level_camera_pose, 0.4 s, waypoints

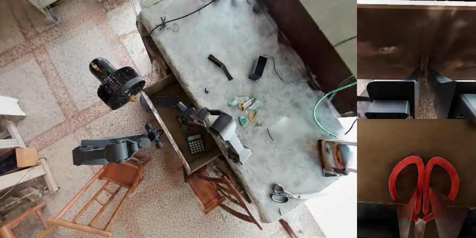R 73 879 78, -2 100 1, 38 0 93, 18. L -105 848 -14, 72 54 43, 52 -1 -86, 6. Camera 937, 1 100 8, 100 -1 0
R518720270498600501538500593018 L474712246572554543552499414006

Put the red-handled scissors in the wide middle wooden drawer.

R520724270498600501538500593000 L473712247572555543552499414000
